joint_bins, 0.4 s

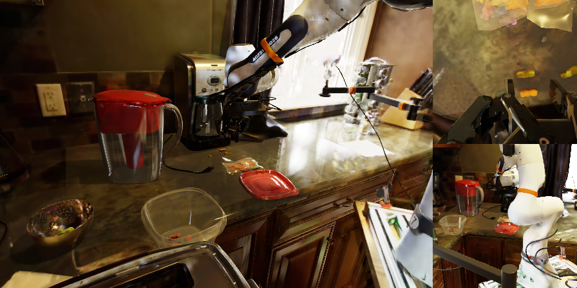R joints -7 18 -16 -116 0 142 31, 580 -251 68, 8 -13 -99, 80 60 -2, 47. Camera 345 594 409, 30 -88 -38, -94 -34 4

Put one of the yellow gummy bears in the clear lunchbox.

127 129 128 128 128 129 128 137
